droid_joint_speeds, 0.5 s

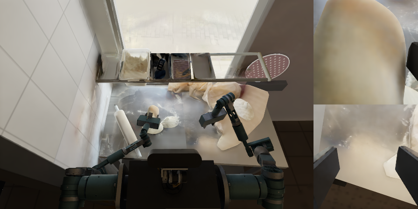R joints -56 70 68 -108 37 127 14, 425 -278 194, 3 2 -100, 34 -94 -1, 55. L joints -98 -89 149 -92 35 61 -57, 560 100 81, 78 -17 -61, -21 -98 0, 79. Camera -110 39 1322, 53 2 -85, 0 -100 -2

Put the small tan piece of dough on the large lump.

[0.00, 0.00, 0.00, 0.00, 0.00, 0.00, 0.00, 0.31, 0.38, -0.01, 0.05, -0.26, 0.32, 0.07, 0.05, 0.06]
